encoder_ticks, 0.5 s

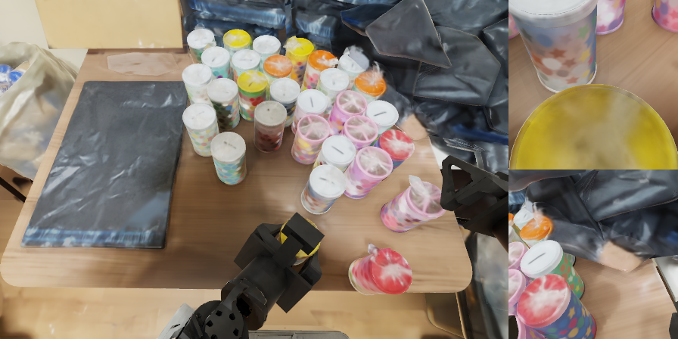R joints 30 9 -8 127 -14 -29 3, 445 -247 156, 94 0 -35, -12 -94 -32, 89. L joints -24 22 -27 -120 0 35 10, 360 4 59, 61 -54 -59, -66 -75 0, 62. Camera 273 74 502, 44 0 -90, 2 -100 1
2390,2147,1955,3489,1888,1723,2080,89,1773,2294,1743,680,2051,2441,2166,62

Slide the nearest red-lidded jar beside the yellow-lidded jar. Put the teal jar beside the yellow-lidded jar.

2495,2050,2025,3557,1887,1709,2045,89,1769,2301,1753,624,2057,2490,2170,78
